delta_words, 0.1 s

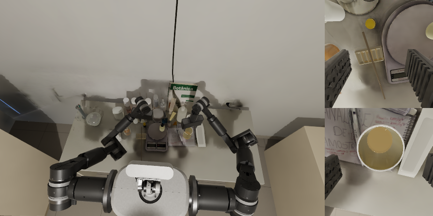R 216 1252 562, 0 100 0, 97 0 26, 80. L -120 1245 618, 3 100 1, 98 -3 -19, 53. Camera 1415, 1 86 50, 100 -1 0

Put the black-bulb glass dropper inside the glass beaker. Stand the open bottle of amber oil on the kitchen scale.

R right 0 L left 84 down 15 near 11 ccw 6 tipleft 1 close 1
